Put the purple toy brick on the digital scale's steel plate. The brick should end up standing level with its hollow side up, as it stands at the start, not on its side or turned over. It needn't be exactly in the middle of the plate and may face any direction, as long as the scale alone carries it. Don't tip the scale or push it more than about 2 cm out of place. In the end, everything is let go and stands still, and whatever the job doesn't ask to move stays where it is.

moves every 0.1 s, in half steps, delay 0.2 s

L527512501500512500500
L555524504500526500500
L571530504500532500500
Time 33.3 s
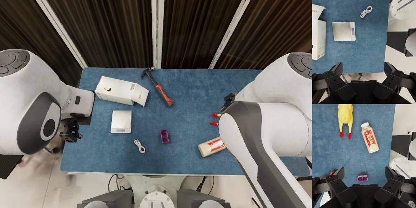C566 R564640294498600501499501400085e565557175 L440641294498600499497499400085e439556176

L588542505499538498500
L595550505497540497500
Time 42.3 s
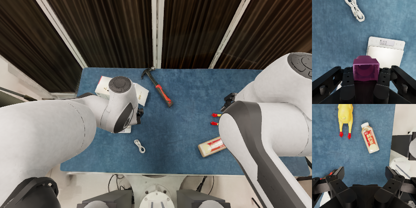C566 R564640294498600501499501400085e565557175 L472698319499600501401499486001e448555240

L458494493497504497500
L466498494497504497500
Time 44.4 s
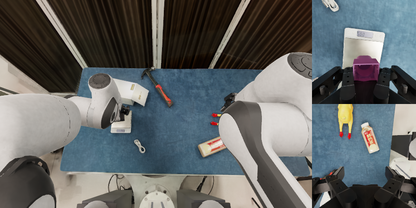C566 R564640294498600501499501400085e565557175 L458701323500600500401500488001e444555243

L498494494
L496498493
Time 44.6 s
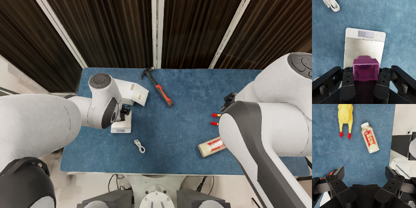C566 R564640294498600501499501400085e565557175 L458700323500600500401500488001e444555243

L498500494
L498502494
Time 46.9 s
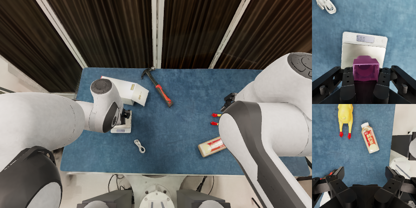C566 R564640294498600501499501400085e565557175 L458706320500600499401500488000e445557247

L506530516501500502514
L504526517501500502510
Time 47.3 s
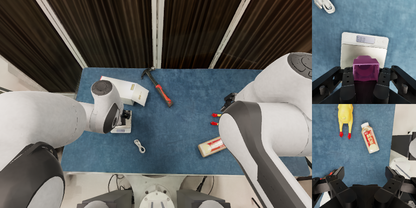C566 R564640294498600501499501400085e565557175 L458708320500600499401500488007e445558248

L505520519
L505520519
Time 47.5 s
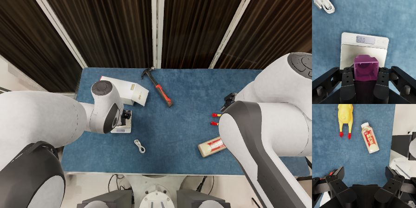C566 R564640294498600501499501400085e565557175 L458708320500600499401500488010e445558248

L504518517
L503516513
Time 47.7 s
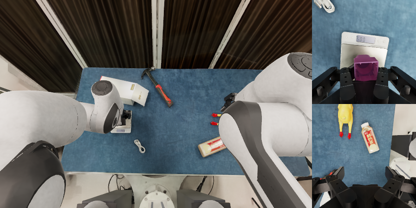C566 R564640294498600501499501400085e565557175 L458709320501600499401501488010e445558249

L502510509
L501502504
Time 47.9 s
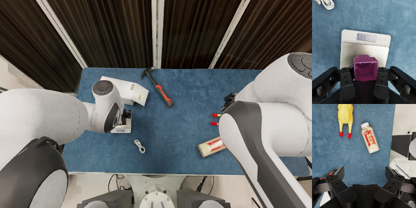C566 R564640294498600501499501400085e565557175 L459710321501600499401500488010e445559250

hold
L500500497500500500509
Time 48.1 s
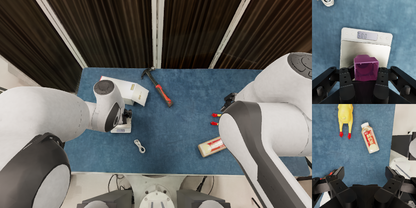C566 R564640294498600501499501400085e565557175 L459711322500600500401500488010e445560252

L500500497500500500509
L499500496500500500509
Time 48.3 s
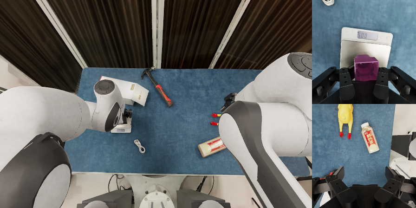C566 R564640294498600501499501400085e565557175 L459711323500600500401500488011e445560252

L499500496
L498500494
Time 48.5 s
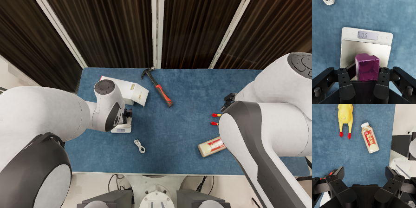C566 R564640294498600501499501400085e565557175 L459711323500600500401500488019e445560252

L498500494
L498500494
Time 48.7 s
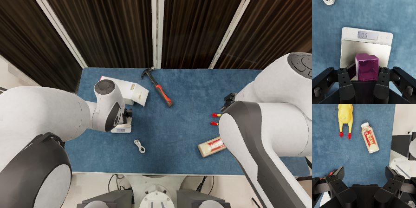C566 R564640294498600501499501400085e565557175 L459711323500600500401500488020e445560252

L498500494
L498500494
L498500494
L498500494500500500509
L498500494500500500509
L498500494500500500508
hold
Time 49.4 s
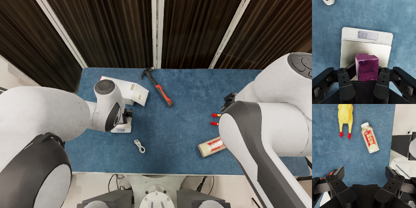C566 R564640294498600501499501400085e565557175 L459711323500600500401500488020e445560252

hold
hold
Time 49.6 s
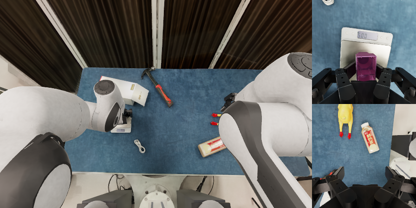C566 R564640294498600501499501400085e565557175 L459711323500600500401500488028e445560252

hold
hold
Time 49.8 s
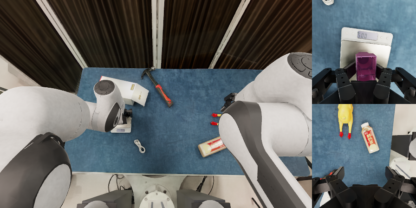C566 R564640294498600501499501400085e565557175 L459711323500600500401500488028e445560252

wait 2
L500498497500500500509
L500498497500500500509
L500498497500500500508
hold
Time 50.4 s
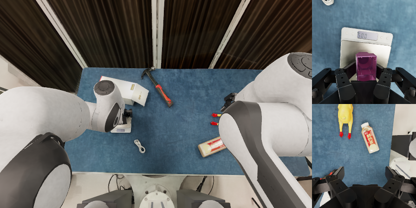C566 R564640294498600501499501400085e565557175 L459711322500600500401500488033e445560252

L501496502
L501496502
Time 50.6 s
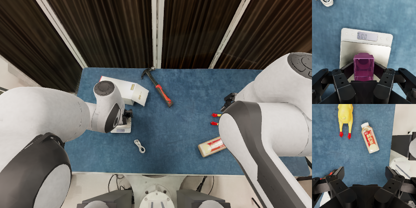C566 R564640294498600501499501400085e565557175 L459711322500600500401500487037e445560252

L501496502
L501496502
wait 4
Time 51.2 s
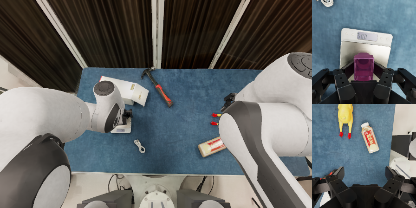C566 R564640294498600501499501400085e565557175 L459711322500600500401500488037e445560251

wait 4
L501500502500500500533
L501498502500500500533
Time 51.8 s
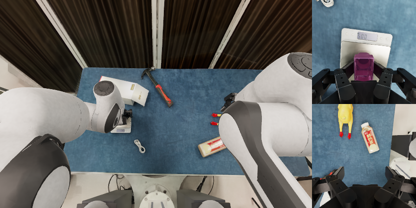C566 R564640294498600501499501400085e565557175 L459711322500600500401500488037e445560251

L501494502500500500540
L500492503500500500534
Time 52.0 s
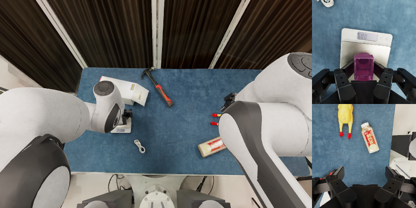C566 R564640294498600501499501400085e565557175 L459711322500600500401500488045e445560251

L500486503500500500521
L500478503500500500508
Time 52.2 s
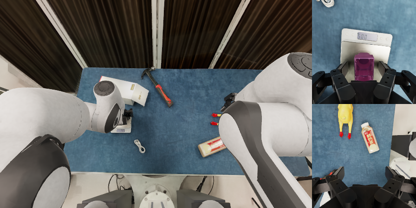C566 R564640294498600501499501400085e565557175 L459710322500600500401500488070e445560251

L498440504
L498402504
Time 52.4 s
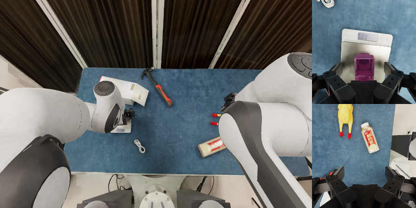C566 R564640294498600501499501400085e565557175 L459710322500600500401500488085e445559251

L498358504
L501328504
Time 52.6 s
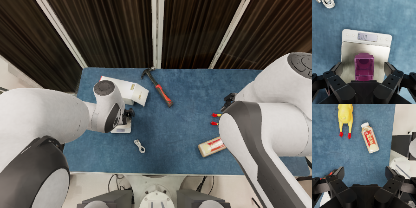C566 R564640294498600501499501400085e565557175 L459709322500600500401500488085e445559249

L503362503
L506408501
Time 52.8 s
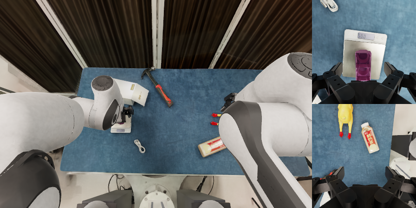C566 R564640294498600501499501400085e565557175 L458701322499600499401499488085e444556243

L504458499
L505492496
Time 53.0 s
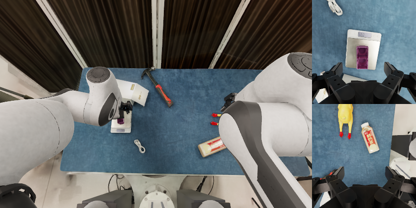C566 R564640294498600501499501400085e565557175 L458689323498600500401498488085e443552234

L505504496
L504502499
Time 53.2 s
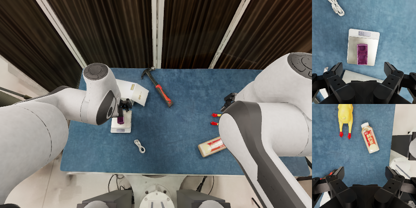C566 R564640294498600501499501400085e565557175 L458686323498600501401499487085e443551231

L501498504
L498498507
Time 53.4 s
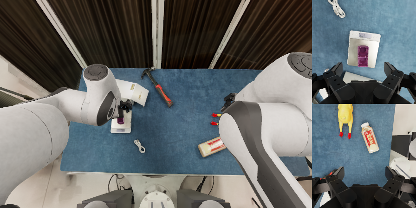C566 R564640294498600501499501400085e565557175 L459686321499600501401499487085e443551231

L495498507
L496498508
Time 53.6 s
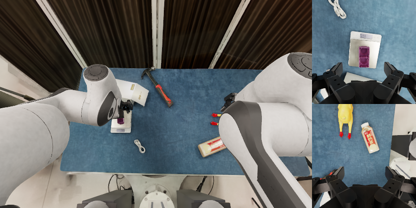C566 R564640294498600501499501400085e565557175 L459687321500600500401500488085e443551231

L498498507
L501498507
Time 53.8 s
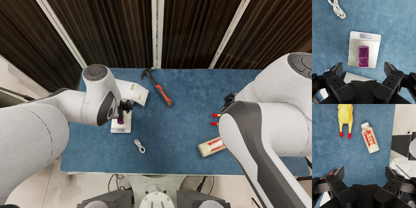C566 R564640294498600501499501400085e565557175 L459687321500600500401500488085e443551231

L502498506
hold
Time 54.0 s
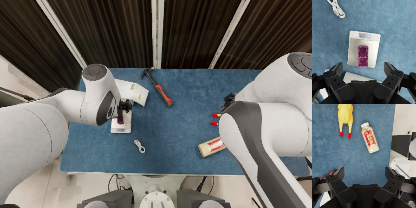C566 R564640294498600501499501400085e565557175 L458686322500600501401500488085e443551231

hold
hold
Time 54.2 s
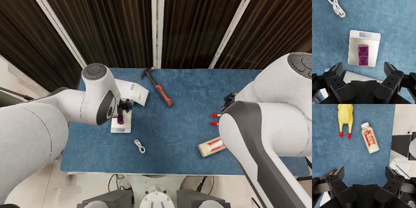C566 R564640294498600501499501400085e565557175 L459686322500600501401500488085e443551231

hold
hold
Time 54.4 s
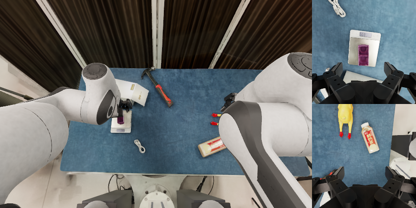C566 R564640294498600501499501400085e565557175 L459686322500600501401500488085e443551231

hold
hold
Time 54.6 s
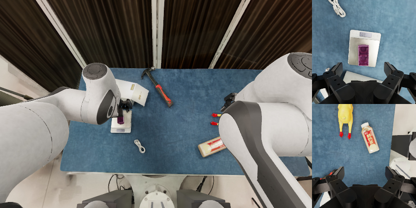C566 R564640294498600501499501400085e565557175 L459686322500600500401500488085e443551231

hold
hold
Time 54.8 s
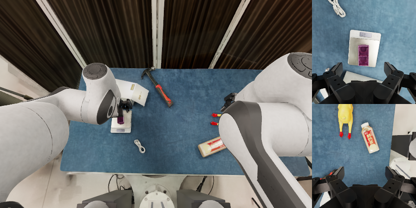C566 R564640294498600501499501400085e565557175 L459686322500600500401500488085e443551231

hold
hold
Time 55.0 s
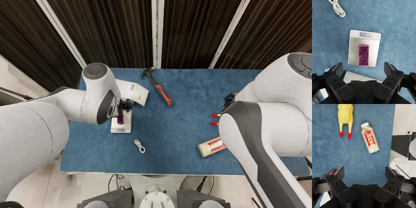C566 R564640294498600501499501400085e565557175 L459686322500600500401500488085e443551231

hold
hold
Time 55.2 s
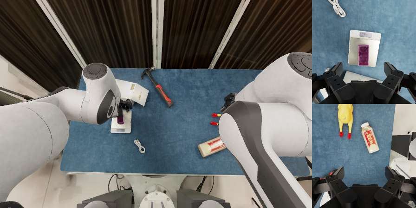C566 R564640294498600501499501400085e565557175 L459686322500600500401500488085e443551231

hold
hold
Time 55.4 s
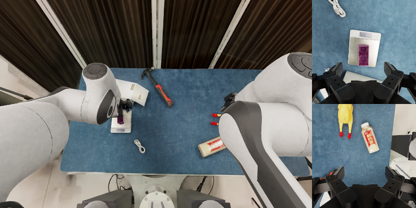C566 R564640294498600501499501400085e565557175 L459686322500600500401500488085e443551231

hold
hold
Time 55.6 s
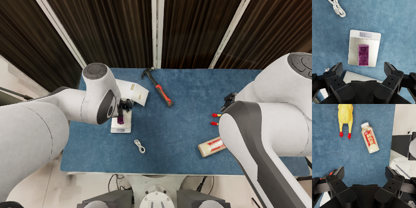C566 R564640294498600501499501400085e565557175 L459686322500600500401500488085e443551231

hold
hold
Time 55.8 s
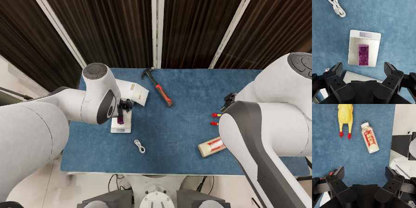C566 R564640294498600501499501400085e565557175 L459686322500600500401500488085e443551231

done
